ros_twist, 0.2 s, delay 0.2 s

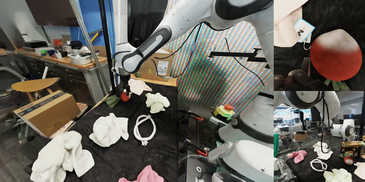R 681 16 79, 1 -3 -100, -80 60 -3, 80. Camera 330 459 481, 41 -71 -57, -86 -52 3

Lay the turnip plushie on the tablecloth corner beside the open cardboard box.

twist: {linear: {x: 0.001, y: 0.000, z: -0.061}, angular: {x: 0.00, y: 0.00, z: 0.02}}
gripper: {position: 0.080}
